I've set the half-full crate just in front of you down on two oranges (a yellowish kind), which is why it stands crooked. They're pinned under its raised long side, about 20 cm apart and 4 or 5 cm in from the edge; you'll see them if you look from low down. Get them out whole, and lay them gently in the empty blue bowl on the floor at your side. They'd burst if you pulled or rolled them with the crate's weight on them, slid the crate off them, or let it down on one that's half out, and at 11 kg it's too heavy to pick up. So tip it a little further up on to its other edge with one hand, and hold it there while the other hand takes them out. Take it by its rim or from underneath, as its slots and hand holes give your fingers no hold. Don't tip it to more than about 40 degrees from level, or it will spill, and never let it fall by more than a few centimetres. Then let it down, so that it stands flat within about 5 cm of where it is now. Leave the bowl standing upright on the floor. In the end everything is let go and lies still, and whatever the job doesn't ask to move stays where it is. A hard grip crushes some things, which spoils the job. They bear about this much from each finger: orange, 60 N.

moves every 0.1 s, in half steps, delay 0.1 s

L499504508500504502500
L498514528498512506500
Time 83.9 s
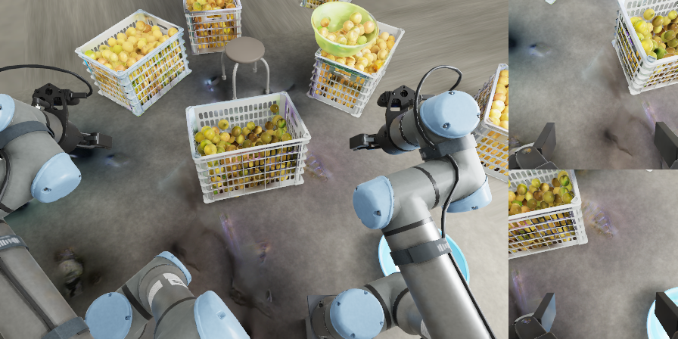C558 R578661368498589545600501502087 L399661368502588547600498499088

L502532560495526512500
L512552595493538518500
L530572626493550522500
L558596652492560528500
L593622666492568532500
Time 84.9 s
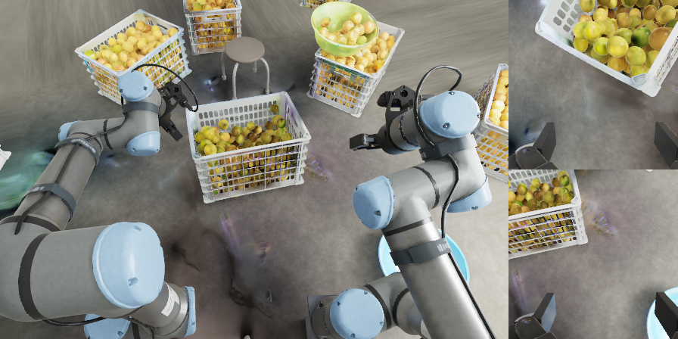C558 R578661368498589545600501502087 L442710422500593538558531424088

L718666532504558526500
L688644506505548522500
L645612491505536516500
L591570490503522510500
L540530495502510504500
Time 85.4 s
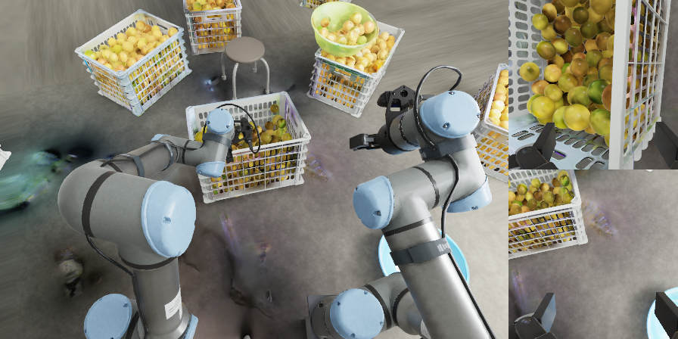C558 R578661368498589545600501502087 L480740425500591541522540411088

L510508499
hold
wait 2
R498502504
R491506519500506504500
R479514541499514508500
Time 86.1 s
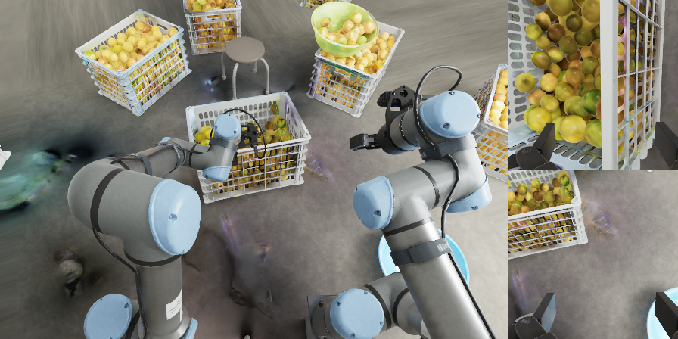C558 R578661369498589545600501502087 L482741425499591541521540411088

R466526562497522514500
R455534579497526518500
R448546595497532522500
R439558606496538524500
R435570614494542528500
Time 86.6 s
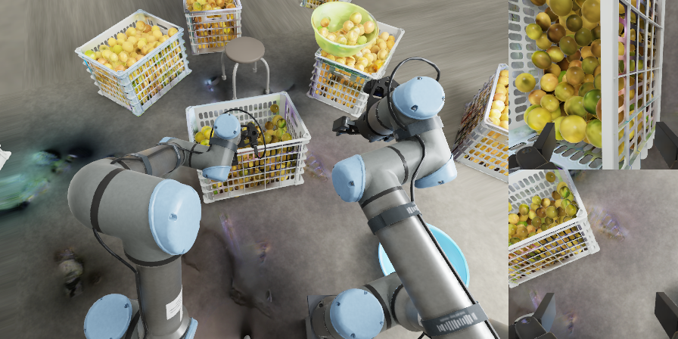C558 R568670387495590544597515480087 L482741425499591541521540411088

R428584618492546530500
R428596618492548530500
R426610615492550530500
R425620609492550530500
R427628602490550531500
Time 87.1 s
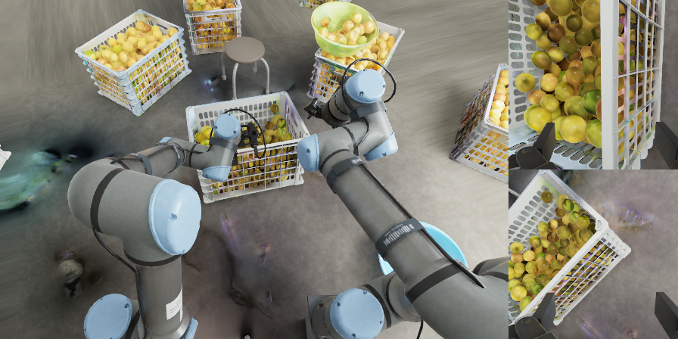C558 R552692413490590541577534445087 L482741425499591541521540411088

R430632592490550529500
R437634580490546529500
R441632568490544525500
R448628557488542523500
R455618545489538521500
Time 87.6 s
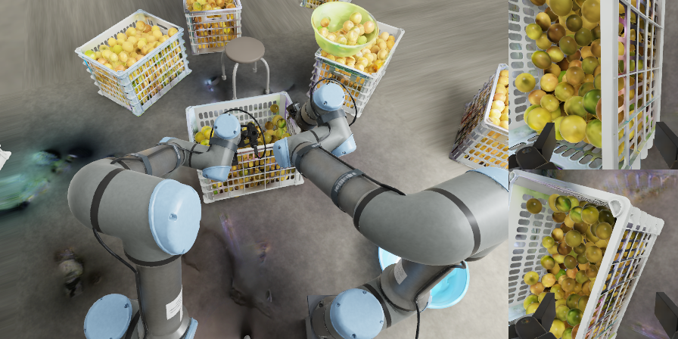C558 R538722431485591539543541420087 L482741425499591541521540411088

R464604536491532519500
R472586524493526516500
R479566517495520510500
R485540509498512506500
R494518504500506502500
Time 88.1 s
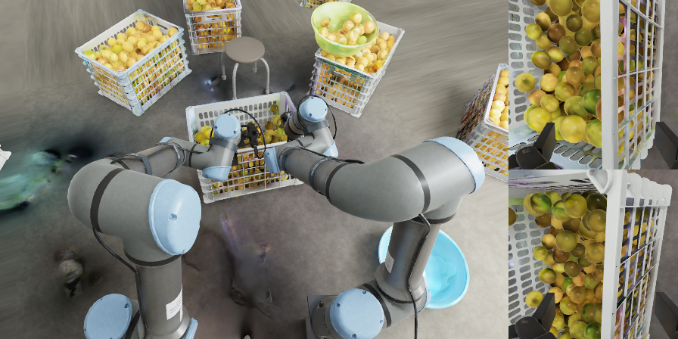C558 R531740436483591537522540411087 L482741425499591541521540411088

R500506500
hold
hold
hold
R498508502496500500462 L500506502496500500463
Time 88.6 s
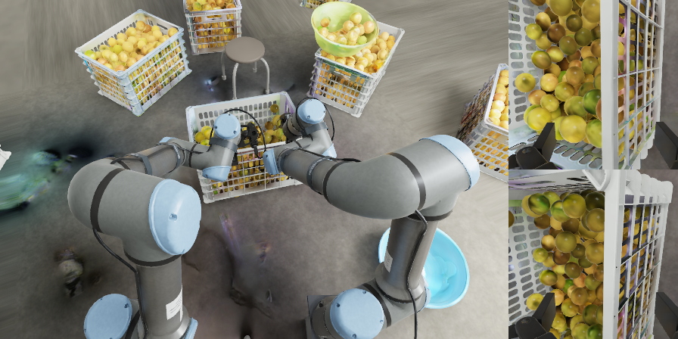C558 R531740437483591538521541411087 L482741425499591541521540411088

R498514504492500499462 L502512504492500499463
R498512506494500500463 L502516506490500497464
R502504504498500500478 L502516504490500497481
R502500502500500500494 L500514504490500497500
L500514506490500497500
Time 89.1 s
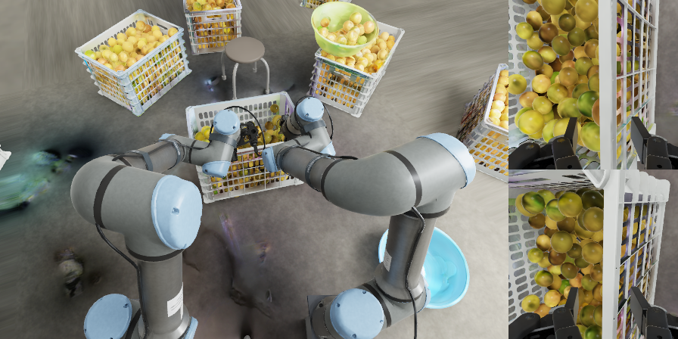C558 R531742437483592535521538410049 L482744426501594535521534408051

R500506502496500500500 L500516506490500497500
R500510506494500498500 L502516506490500497500
R499516508490500497500 L502516506490500497500
R499516508490500497500 L502514506492500497500
R497518508490500499500 L500516506492500497500
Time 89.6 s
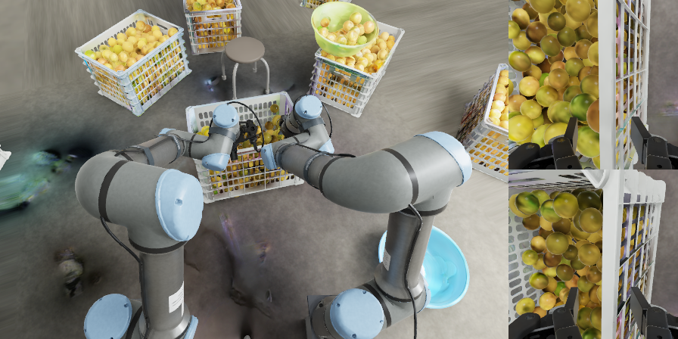C558 R531744438484594530522533408049 L482747427503596528522526406051

R498518506492500497500 L500516504490500499500
R500518506492500497500 L500516506490500497500
R500516506492500497500 L502514506490500497500
R497516508490500497500 L502514506490500497500
R499516508490500497500 L502514506490500499500
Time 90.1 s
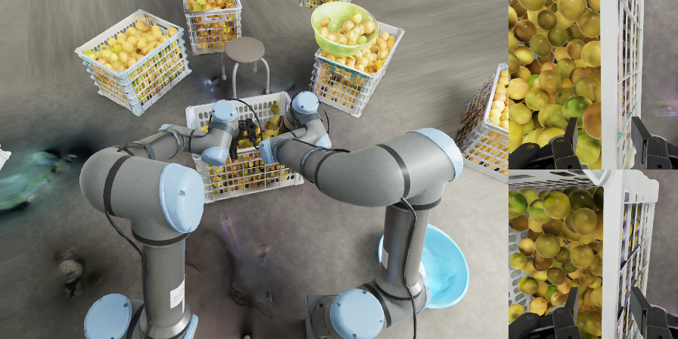C558 R530748439486596524522526406049 L482751428504598520522519404051

R499516508490500497500 L500516504490500497500
R500516506492500499500 L500514504492500497500
R498512504 L500510504494500498500
R500510504494500500500 L502508504494500500500
R500508504 L500510504494500500500
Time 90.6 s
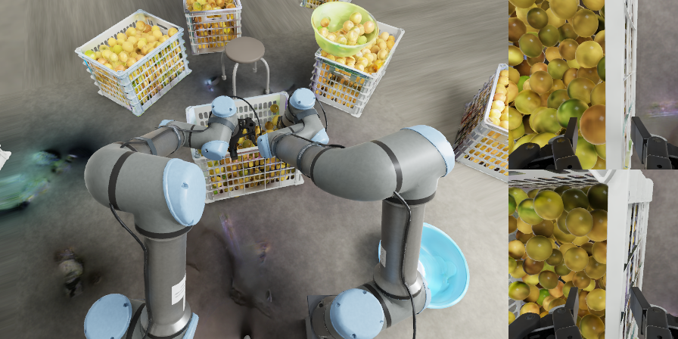C558 R530751440487597518522521405049 L482753429506599515523513403051

R500510506494500498500 L500510502494500500500
R500508504 L500508502
R500506504496500498500 L502506502496500498500
R500506504496500500500 L500506502
R500506504 L500506502496500498500
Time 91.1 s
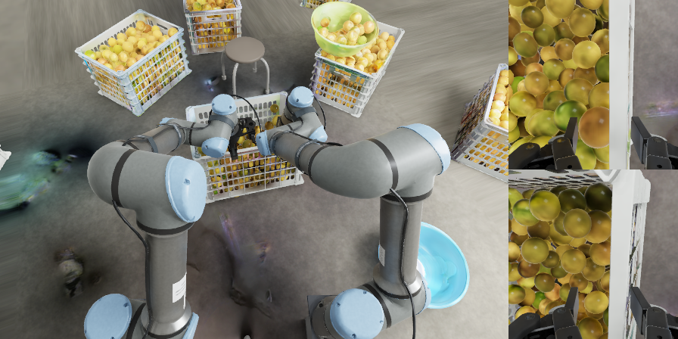C558 R530753441488598515522517404049 L482755430507599511523509403051

R500508504496498500500 L500506502496500500500
R500506502 L500506502
R500502504 L500502504
R500500504 L500500504
R500498506498502500500 L500500506
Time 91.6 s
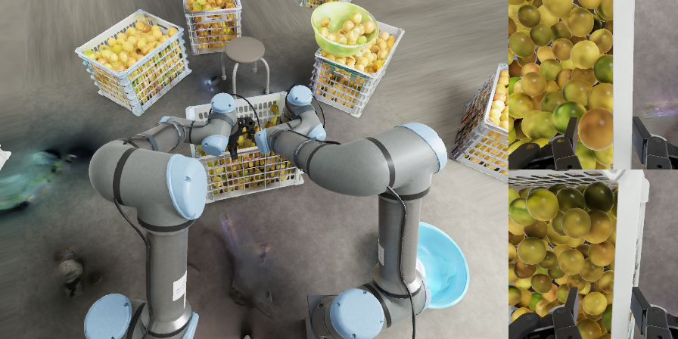C558 R530754442488598513523516404049 L482756431507599509523507403051

R500500506 L498500506498500500500
R500498506 L498500506
R500500506 L500500504
R500498504 L500500502
R500498504 L500498502
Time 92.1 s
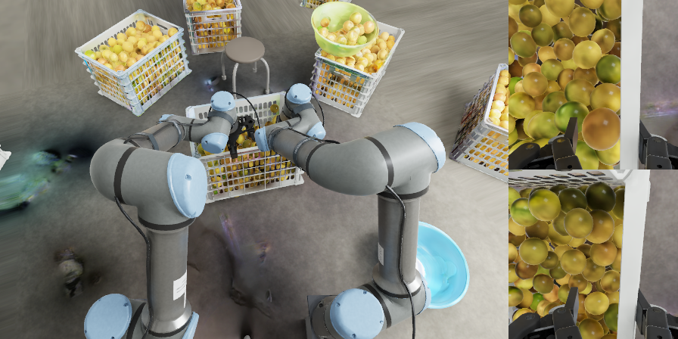C558 R529754443488599512523515404050 L482756432507599508523507403051

R500496504 L500496502
R500494504 L500496504
R500492504504500500500 L500496504
R500492506 L498496504
R500492506 L498496504
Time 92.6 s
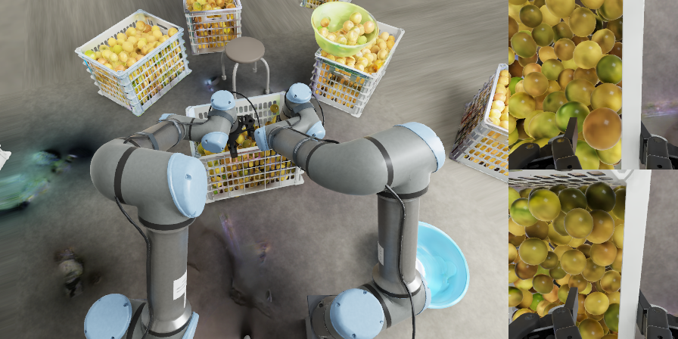C558 R529754443488598513523515404050 L482755432507599508523506403051

R500492506 L498496504
R500492504 L498496504
R500494504 L498496504
R500494504 L500496504
R500494506 L500496504
R500494504 L500496504
R500494504 L498496504
R500492506 L498496504
R499490508504500502500 L498494506
R499488510 L497492508
R499486510 L497492510
R499484512 L497490510
R497482512504500500500 L497490512
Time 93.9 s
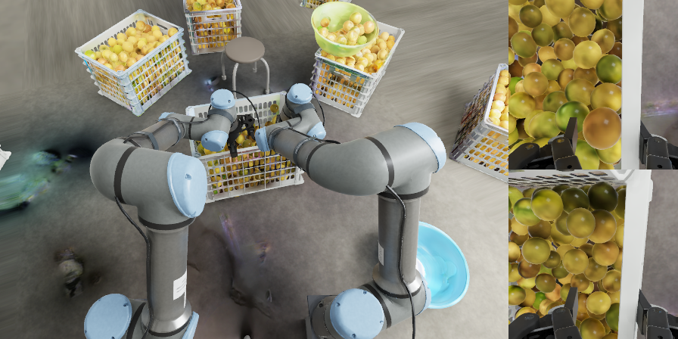C558 R529753444488598514523516404050 L482755432507599507523506403051

R497482516 L497488514500500500500
R497482516 L495486516
R497480520502500500500 L495484520498498498500
R497480520 L495484520
R494478524498500500500 L494482524498498498500
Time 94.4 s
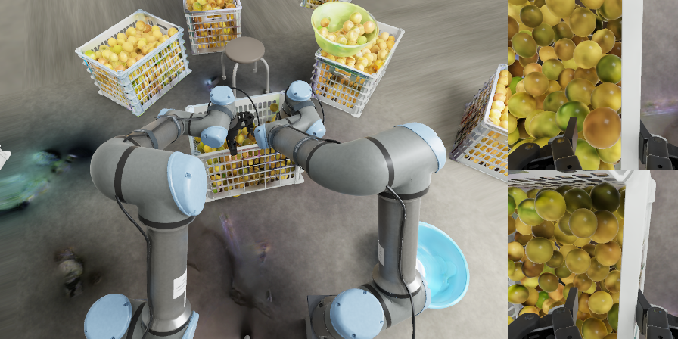C558 R529751446488598514523516404050 L481753434508600505523503403051

R494478524 L494480526498500500500
R494476528496500500500 L492478530496500500500
R494476528 L492480528496500500500
R494476528498500500500 L492478530496500498500
R494478526498500500500 L494480528
